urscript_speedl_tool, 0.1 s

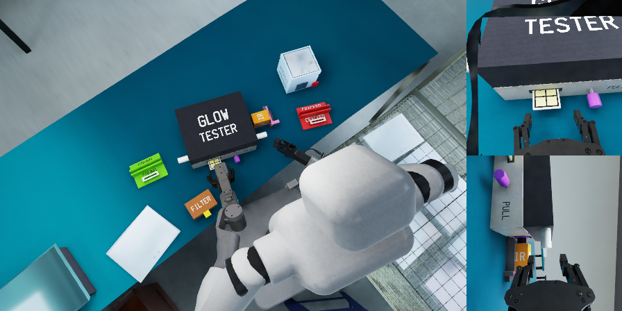R 177 1150 378, -84 3 54, -1 -100 4, 41. L -43 1202 278, -23 61 76, 95 -2 30, 68. Camera 1263, 1 96 27, 100 -1 0

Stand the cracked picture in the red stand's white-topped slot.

speedl(in_tool([0.000, 0.000, 0.000, 0.00, 0.00, 0.00]), a=5) # right
rq_move(106) # right
speedl(in_tool([0.007, -0.013, 0.001, 0.00, 0.00, 0.00]), a=5) # left
rq_move(14) # left
